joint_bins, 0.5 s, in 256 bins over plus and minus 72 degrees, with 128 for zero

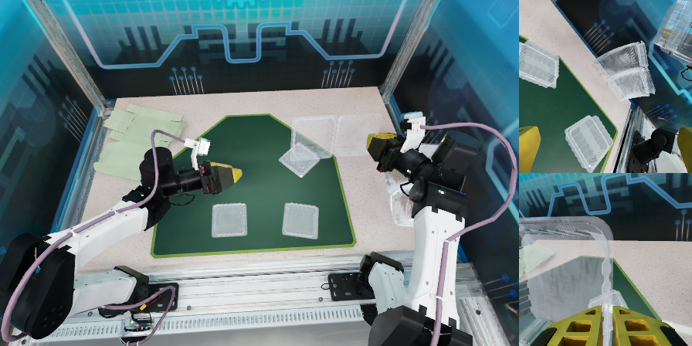R joints -28 47 45 -21 -52 -4, 281 -302 294, 87 44 -24, 39 -89 -23, 5. L joints -26 72 32 29 46 -39, 258 41 215, 28 -95 -15, -62 -30 72, 92. Camera -136 -6 824, 53 -3 -85, -6 -100 0

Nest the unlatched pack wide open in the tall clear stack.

74 126 146 83 139 158 0 123 130 147 62 112 219 255
